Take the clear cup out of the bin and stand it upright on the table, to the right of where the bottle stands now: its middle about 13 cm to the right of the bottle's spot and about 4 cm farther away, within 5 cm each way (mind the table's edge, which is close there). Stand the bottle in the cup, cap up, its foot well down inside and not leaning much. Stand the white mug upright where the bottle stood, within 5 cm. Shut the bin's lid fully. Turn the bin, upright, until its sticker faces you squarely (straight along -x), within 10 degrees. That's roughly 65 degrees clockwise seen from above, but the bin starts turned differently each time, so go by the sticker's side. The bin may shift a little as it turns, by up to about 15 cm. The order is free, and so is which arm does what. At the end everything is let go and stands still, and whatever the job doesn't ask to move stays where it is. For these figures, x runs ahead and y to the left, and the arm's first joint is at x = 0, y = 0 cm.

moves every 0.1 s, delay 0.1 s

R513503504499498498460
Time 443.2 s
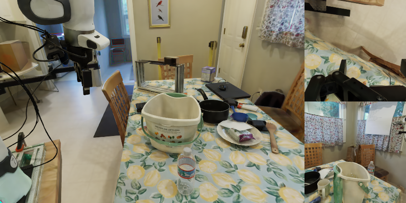C526 R433556398478596516450475583084e355457320

R526506507498496497460
R540508511497493495460
R549510513496491495464
R554511515496490495473
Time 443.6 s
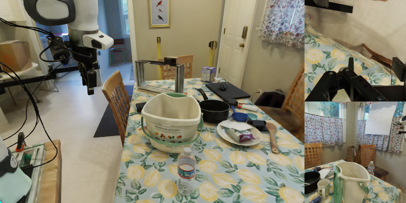C526 R440558400482597514446478581052e360455324

R544509512496492496482
R545509511496492496492
R548509511496492495500
R552508512496491494500
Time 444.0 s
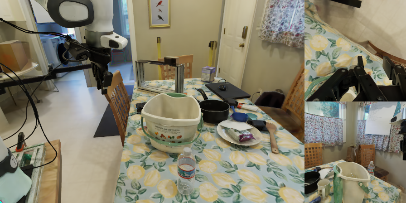C526 R452561404485598510440483578034e371452331

R543507510497492496500
R544508511497492496500
R547509511497491495500
R552509512496491494500
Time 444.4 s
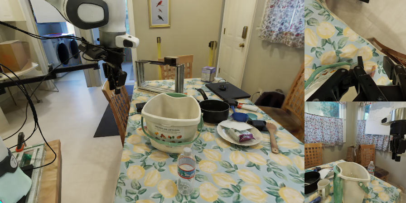C526 R464563407489599506434488574034e381451338

R544508510497492495500
R545508511497492496500
R547509512497491495500
R552509513496491494500
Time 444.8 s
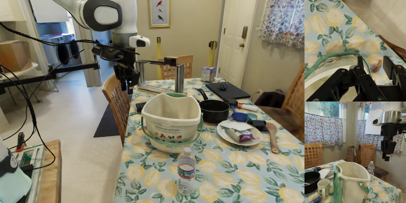C526 R475565410494600503428494570034e390452344

R544508511497492495500
R545509512497492495500
R547509512497492495500
R552509513496491494500
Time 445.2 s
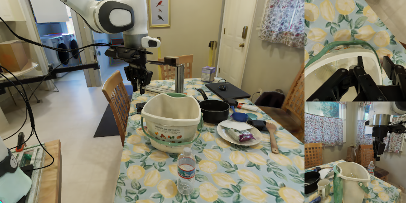C526 R487568413499600500424499565034e398454349

R544507511497492496500
R546509511497492496500
R548510512497492496500
R553511512497492495500
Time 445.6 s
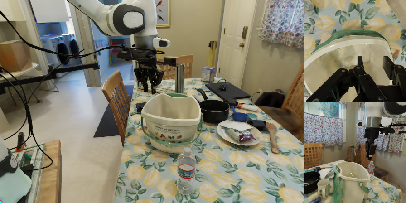C526 R498570416503600497420504560034e406457354

R544509511498494496500
R545513511498493495500
R545515511497492495500
R544515510497491494500
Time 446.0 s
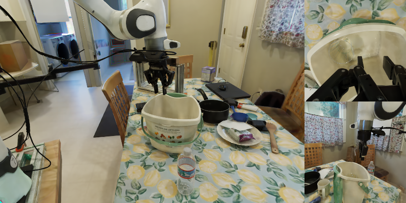C526 R509573419507600495417509555034e414462358

R541515510497492495500
R532511508498494496500
R525511506498495497500
R520511505499496497500
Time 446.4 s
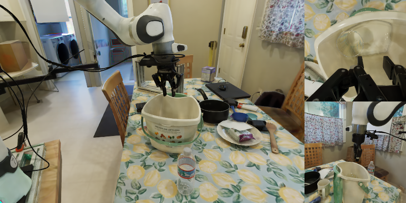C526 R517577421511599493415513550034e420466362

R517511503499496497500
R515511503499496498500
R514510502499496498500
R513509502499496498500
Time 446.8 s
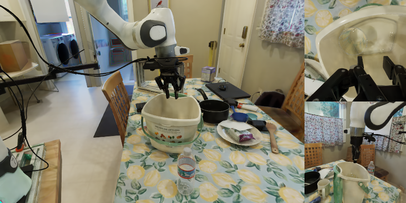C526 R520581422512599493414514549034e422468364

R513508502499497498500
R513508502499497498500
R512506502499497498500
R510504501499497498500
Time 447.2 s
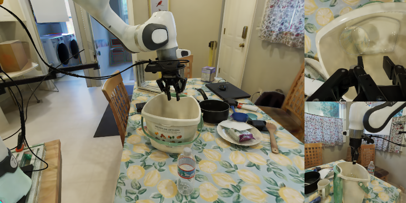C526 R522583422513599493413515548034e424469364

R508501501499497498500
R507500500
R506499500
R506499500
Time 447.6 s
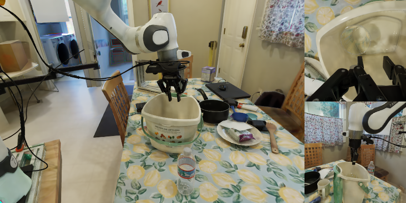C526 R523584422514599492413516547034e424470365

R505500500
R504500501
R502501501
hold
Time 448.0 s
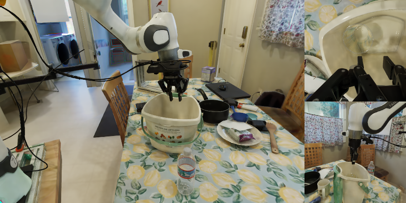C526 R524584422515599492412517545034e425470365

hold
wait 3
R500510499
R499520498
R499534498
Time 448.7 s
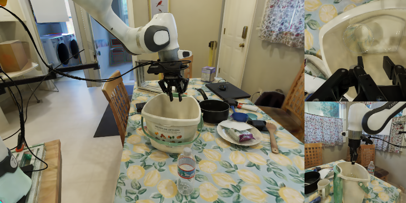C526 R524585423515599492412517545034e426471366

R498545498
R497545497
R497547498
R497546498
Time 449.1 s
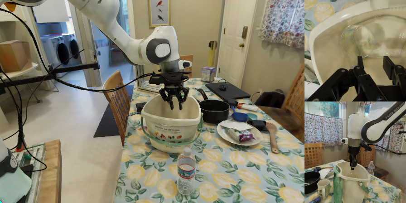C526 R525598422515599492412517544034e430476368

R496543499
R496542499500503500500
R496539499500504500500
R498534499500504500500
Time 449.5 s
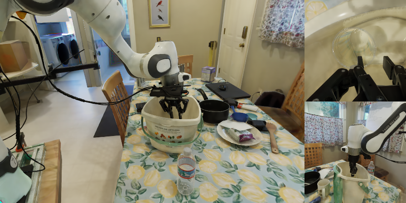C526 R524611422514599492411516543034e434481371

R499528500501503499500
R500519501501503499500
R501515501500503499500
R500512501500504499500
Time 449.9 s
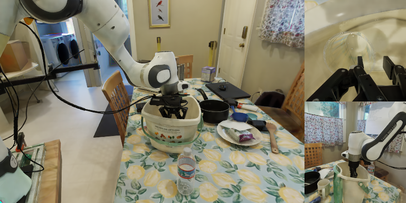C526 R524619422515599492411516543034e436485373

R501511501500504499500
R500511501500503500500
R500511501500503500500
R501511501501503500500
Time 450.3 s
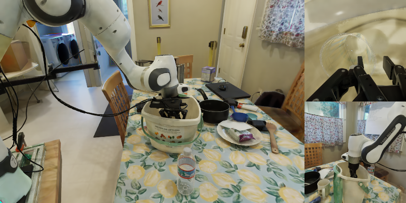C526 R524622422514599492411516543034e437487374

R501510501501503499500
R500508501501503499500
R500505500500503500500
R500502500500503500500
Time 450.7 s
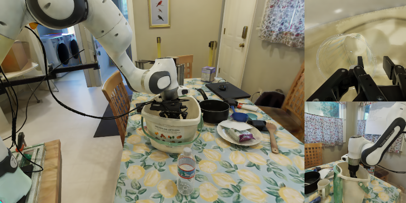C526 R524625422515599492411516543034e438488374

R500500500500503500500
R500500500500503500500
R499500500500503500500
R499500499500503500500
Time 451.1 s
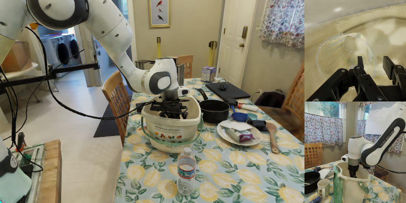C526 R524625422515599493412517544034e438489374

R499501500
R499501500
R499500500
hold
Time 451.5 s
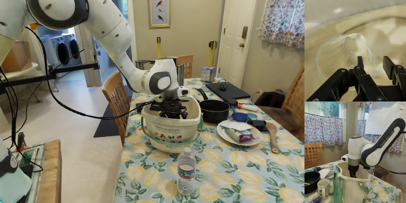C526 R524625422515599492413517546034e438489374

hold
hold
R499500500500500500465
R499499500500500500465
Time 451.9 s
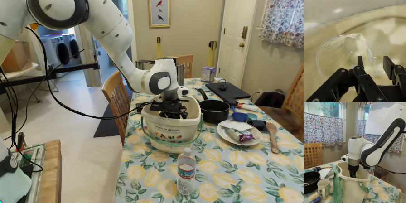C526 R524625422515599492413517546031e438489374

R499499500500500500469
R499499500500500500478
R499499500500500500487
hold
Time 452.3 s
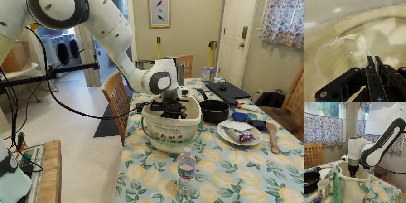C526 R524625422515599492413517546003e438489374

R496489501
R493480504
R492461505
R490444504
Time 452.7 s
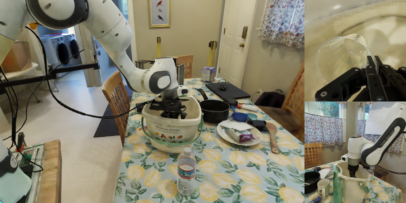C526 R524622424515599493413517546003e437487374

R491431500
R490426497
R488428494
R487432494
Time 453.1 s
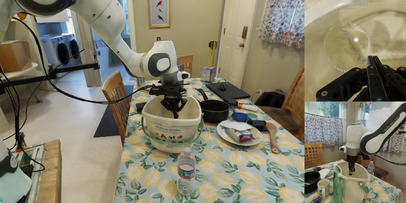C526 R525602425517598491413519546000e431479371

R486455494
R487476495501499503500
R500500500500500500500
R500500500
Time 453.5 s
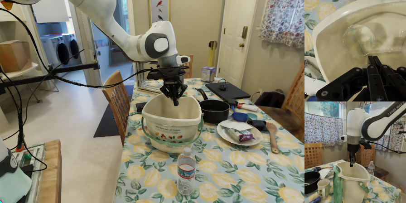C526 R524590424518598490414520547000e427473368

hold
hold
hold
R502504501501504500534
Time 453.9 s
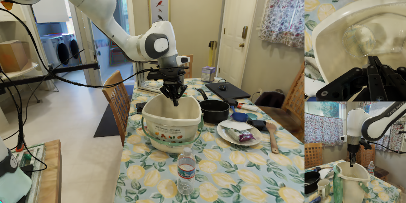C526 R524590424517598490414520547000e427473368

R502510502501508501534
R502521504502514502531
R503530505502519503522
R503542506502518503513
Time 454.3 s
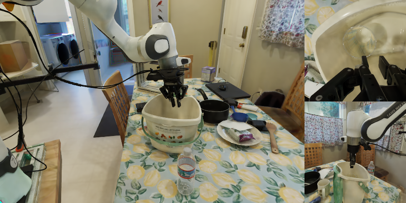C526 R525594424516598489420520556029e428475370

R504549506502515502505
R504544507502510502500
R505545507502506501500
R506542507503504500500
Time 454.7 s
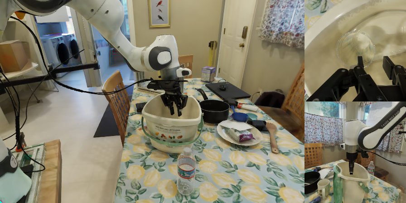C526 R525606424513598487426518565034e432481373

R505540506503502500500
R505536506502502500500
R504526506
R504521506
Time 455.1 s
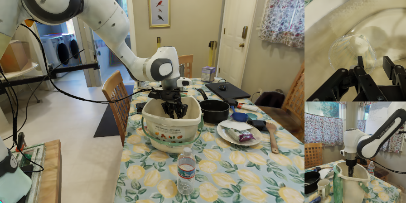C526 R525617424512598487427518566034e435486376

R504518506
R504517505
R503516504
R503516504
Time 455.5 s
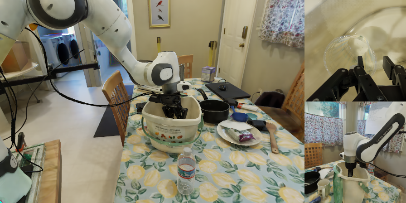C526 R525621424512598487427518566034e437489377

R503515504
R503514504
R503514504
R503511504
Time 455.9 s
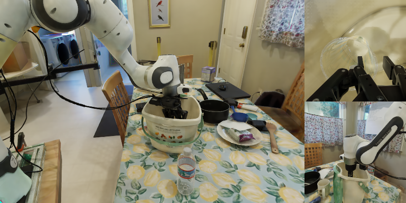C526 R525624424512598487427518566034e438491378

R502508504
R502506504
R502504504
R502504504
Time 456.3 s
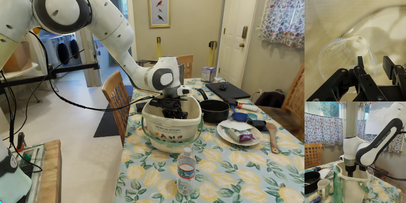C526 R525625425512598487427518566034e438492378

R502504503
R502504503
R501503502
R501502501
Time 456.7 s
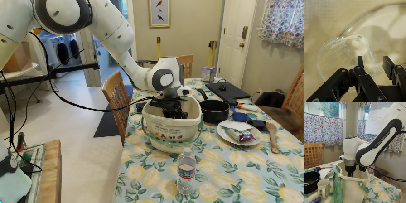C526 R526626425512598488428517567034e438493378

hold
hold
hold
hold
R499499500500499500466
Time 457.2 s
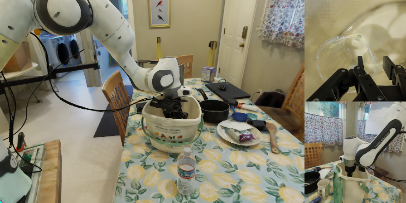C526 R526626425513599488428517568034e438493378

R499499500500499500466
R499499500500499500469
R499499499500499500479
R499499499500499500488
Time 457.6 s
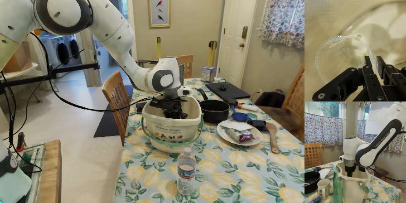C526 R526626426513599488428517567003e438493379

hold
hold
R499498499
R496489501
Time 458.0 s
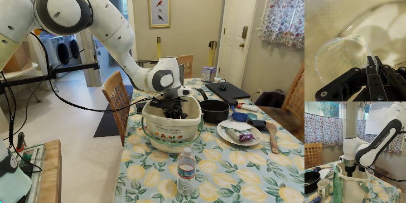C526 R526626426513599489428517567002e438493379

R492479503
R491459504
R489442502
R488430498
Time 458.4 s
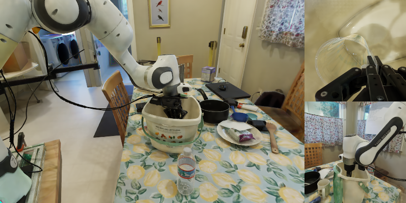C526 R527619428515598490428518567002e436489378

R487424494
R487426492
R486430492499501503497
R486453493499501503497
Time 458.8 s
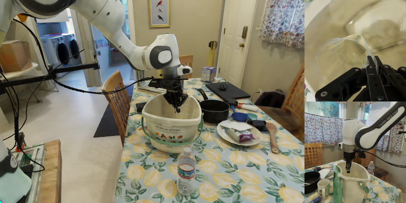C526 R527597428515598490428518567002e430480374

R487474494
R488492494
R489501495
R491502496
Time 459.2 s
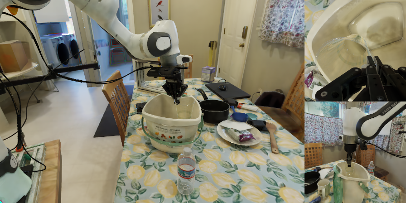C526 R525591428514598489428518567002e427476372

R492500497
R494498498
R496497499
R497497499
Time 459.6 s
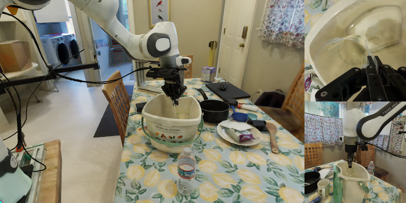C526 R524591427513599489428517567002e427476372

R499497499
R499498498
R500500498
hold
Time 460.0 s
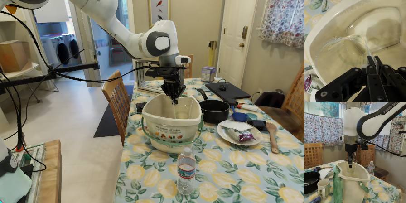C526 R523590427512599488428517567002e427475371

hold
hold
hold
hold
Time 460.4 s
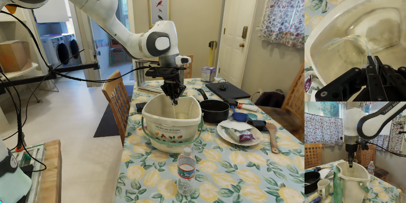C526 R523590427512599489428517567002e426474371

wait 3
R501487500
R502474499
R503454493
R503437486
R505434475500496500497
R507438467500492501497
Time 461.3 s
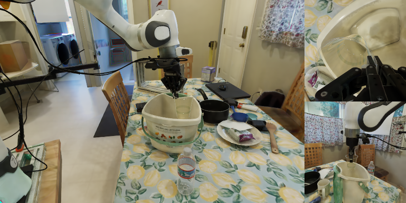C526 R525576424514598489428517567002e423470367

R508453460500486501497
R507468456499481501497
R503483467499484501497
R502491466499483501497
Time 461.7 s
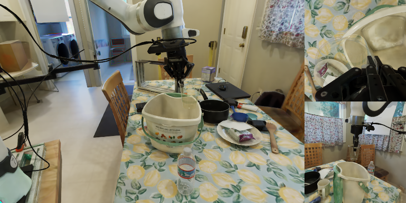C526 R528563411515598491419518556002e419465360

R503494466500482501497
R505495468501483500497
R508496464501483500497
R509498461501482499497
